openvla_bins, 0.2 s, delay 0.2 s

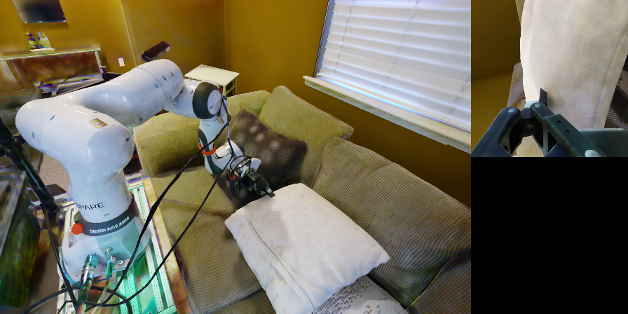R 153 180 932, 57 56 -60, 11 68 73, 67. Camera 919, 0 -81 -59

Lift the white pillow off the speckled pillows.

129 119 116 137 122 135 78
